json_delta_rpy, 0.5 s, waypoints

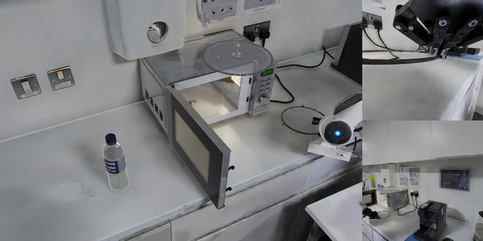R 313 123 65, 58 -62 -54, -72 -69 2, 6. Camera -357 1013 877, 71 -31 -63, -40 -92 -1

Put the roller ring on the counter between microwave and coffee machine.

{"arm": {"position": {"x": 19.7, "y": -76.2, "z": 1.4}, "rotation": {"roll": 1.3, "pitch": -0.5, "yaw": -6.0}, "grip": 0.00}}
